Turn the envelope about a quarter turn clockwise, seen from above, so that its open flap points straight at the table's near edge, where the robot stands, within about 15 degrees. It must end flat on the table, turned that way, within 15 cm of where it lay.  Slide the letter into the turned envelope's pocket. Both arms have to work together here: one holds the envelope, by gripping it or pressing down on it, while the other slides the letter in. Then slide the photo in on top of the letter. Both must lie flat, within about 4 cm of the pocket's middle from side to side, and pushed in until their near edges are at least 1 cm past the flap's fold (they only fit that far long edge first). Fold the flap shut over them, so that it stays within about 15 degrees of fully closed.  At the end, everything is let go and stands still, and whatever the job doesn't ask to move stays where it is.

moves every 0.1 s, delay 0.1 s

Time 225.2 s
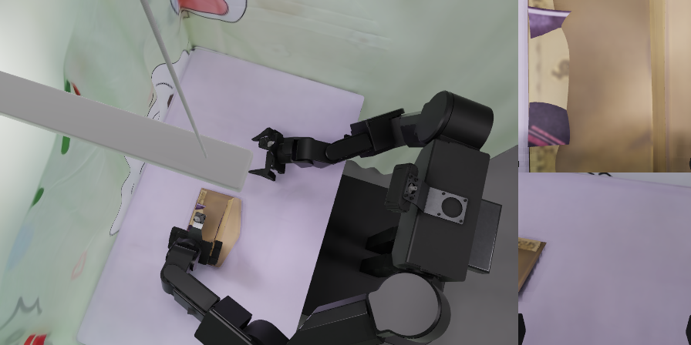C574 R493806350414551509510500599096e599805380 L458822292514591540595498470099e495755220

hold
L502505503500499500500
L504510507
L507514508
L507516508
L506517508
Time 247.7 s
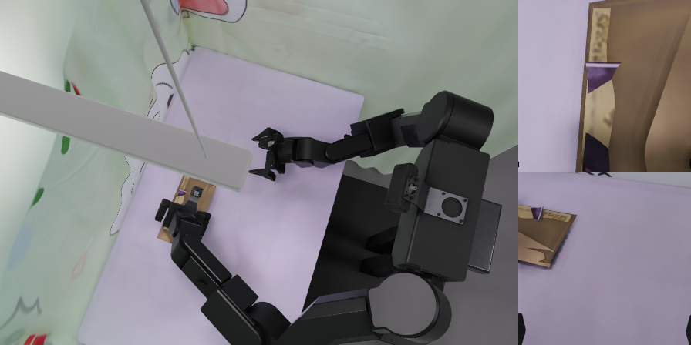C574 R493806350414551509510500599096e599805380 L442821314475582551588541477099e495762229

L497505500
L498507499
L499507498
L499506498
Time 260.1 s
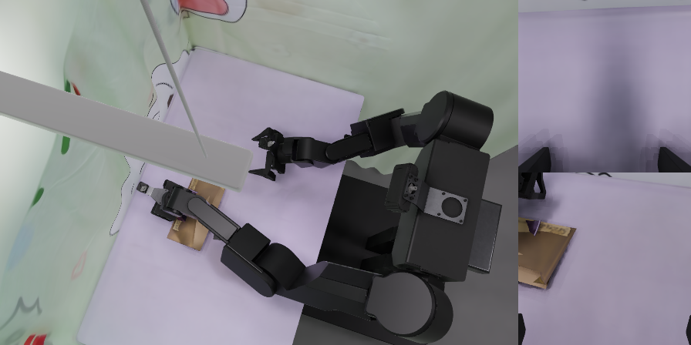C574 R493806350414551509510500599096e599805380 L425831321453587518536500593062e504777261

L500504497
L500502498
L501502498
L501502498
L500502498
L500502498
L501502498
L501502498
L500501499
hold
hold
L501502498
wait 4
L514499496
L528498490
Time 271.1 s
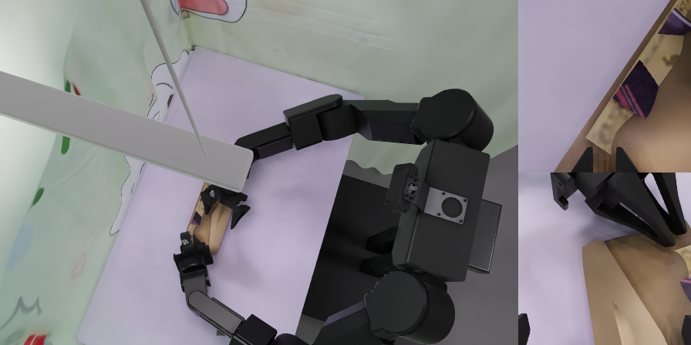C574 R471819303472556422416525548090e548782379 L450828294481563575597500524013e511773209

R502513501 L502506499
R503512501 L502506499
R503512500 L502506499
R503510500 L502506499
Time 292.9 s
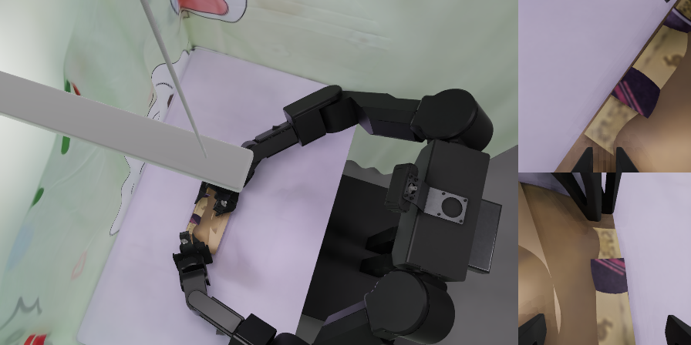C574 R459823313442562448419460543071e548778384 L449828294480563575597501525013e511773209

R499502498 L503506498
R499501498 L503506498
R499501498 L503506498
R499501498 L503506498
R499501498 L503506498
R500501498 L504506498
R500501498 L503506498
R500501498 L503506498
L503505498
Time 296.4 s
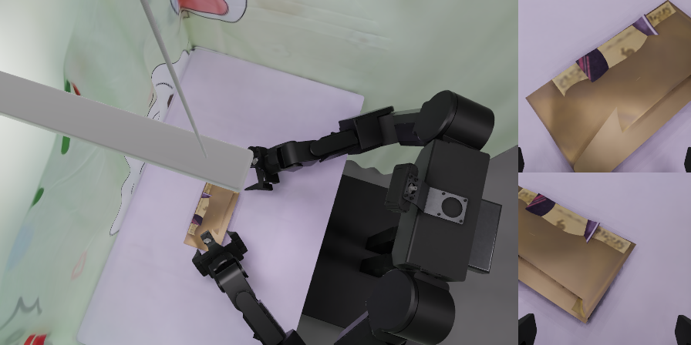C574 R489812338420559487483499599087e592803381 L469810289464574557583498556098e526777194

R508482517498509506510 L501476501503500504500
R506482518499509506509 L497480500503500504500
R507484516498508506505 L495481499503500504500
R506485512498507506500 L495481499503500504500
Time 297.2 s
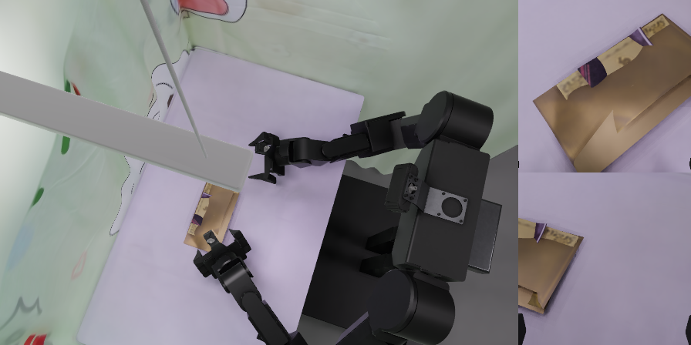C574 R493810347416555501501499600097e600806378 L469806289461572558583499556099e527777193

R504485509499505505500 L498497500
R504485508498504505500
R502485506499503504500
R501486504499502504500
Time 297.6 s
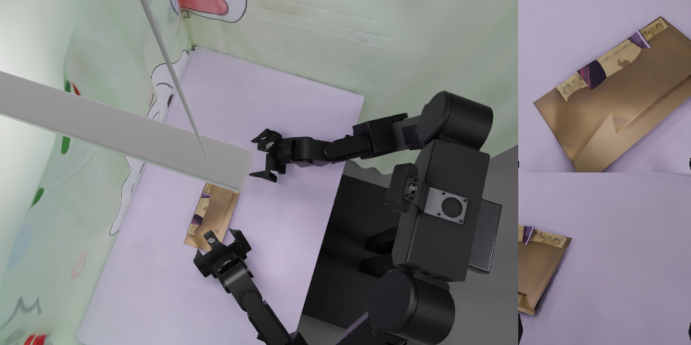C574 R494810350416553506506498600099e601806377 L469805288461571558583500556099e527777193

R500485502498501504500
R501487502498500503500
R500486502499500504500
R501486502499501504500
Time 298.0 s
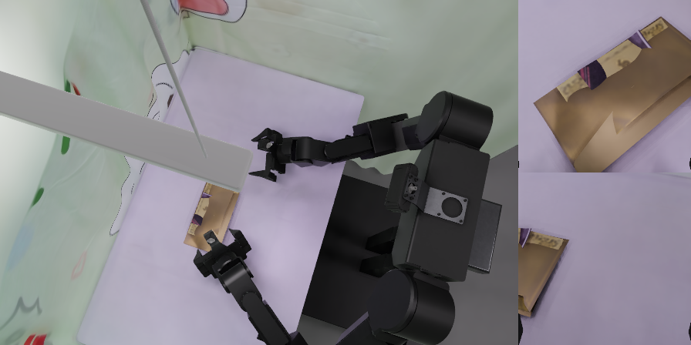C574 R493808350415552506506499600099e602806377 L469805288461571558583500556099e527777193

R501490502
R501495501
R500498501
hold
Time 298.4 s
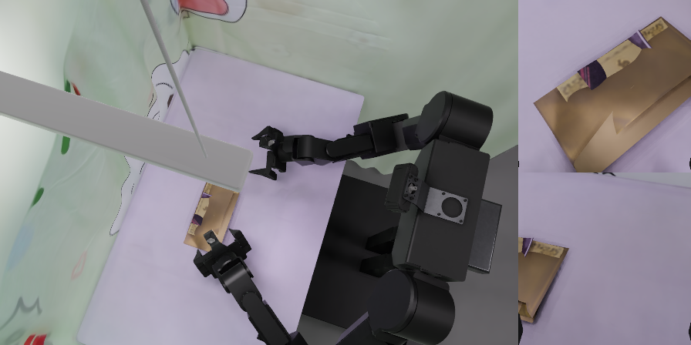C574 R494806350414551506507500600099e602806377 L469805288461571558583500556099e527777193

hold
hold
hold
hold
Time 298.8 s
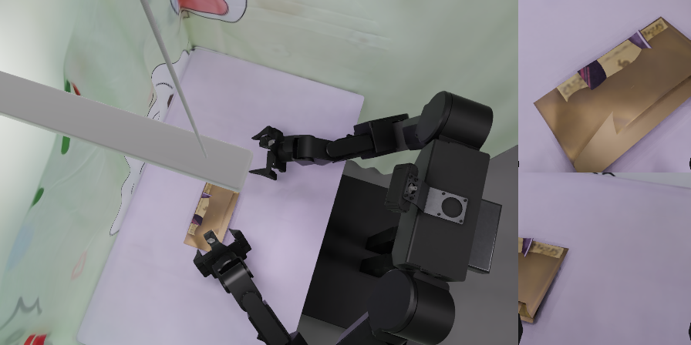C574 R494806350414550506507500600099e602806377 L469805288461571558583500556099e527777193

hold
hold
hold
hold
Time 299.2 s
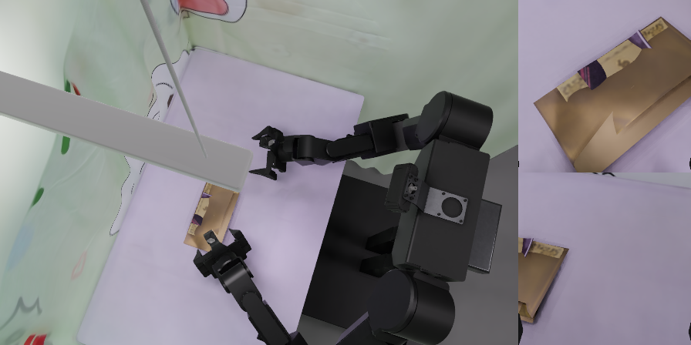C574 R494806350414550506507500600099e602806377 L469805288461571558583500556099e527777193

hold
hold
hold
hold
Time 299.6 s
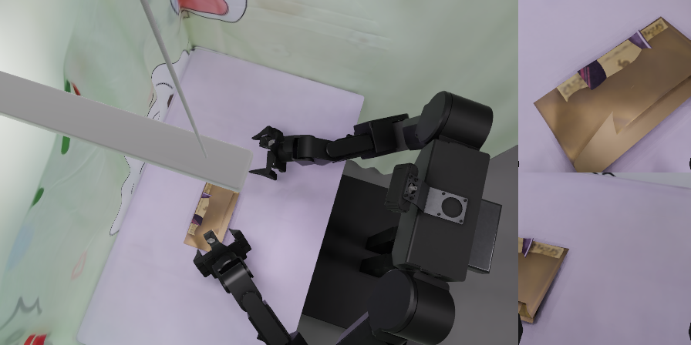C574 R494806350414550506507500600099e602806377 L469805288461571558583500556099e527777193

done
